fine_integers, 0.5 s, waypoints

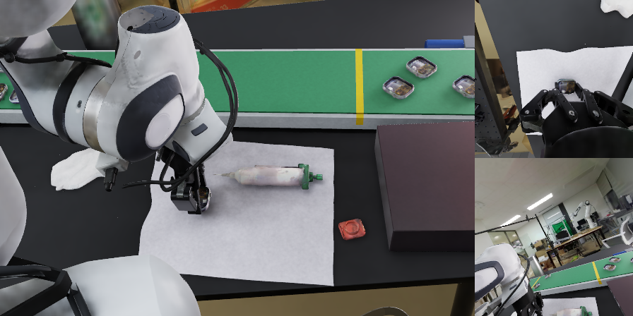R 396 -12 27, 0 1 -100, 100 -1 0, 46. Camera -123 -204 748, 63 14 -76, 9 -99 -11
39620,-1173,2740,-22241,-22078,-16,4609

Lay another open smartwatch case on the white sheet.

40135,-1548,1841,-22430,-21921,-8,623
